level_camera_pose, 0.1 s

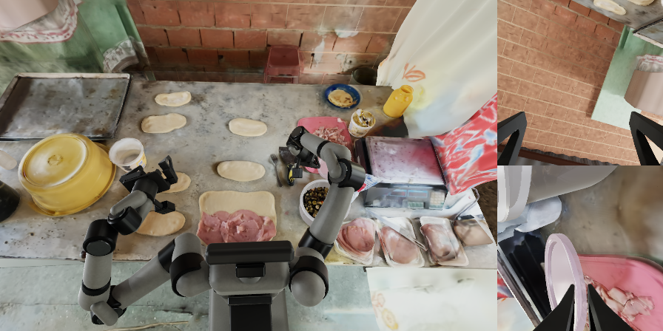R 306 1018 607, 72 67 -19, -57 72 40, 11. L -260 657 395, -4 34 94, -93 33 -16, 89. Camera 1102, 1 86 51, 100 -1 0
R577754402572567481443572540011 L435664349496534594407533484089

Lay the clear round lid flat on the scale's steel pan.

R580746403571569485439570538000
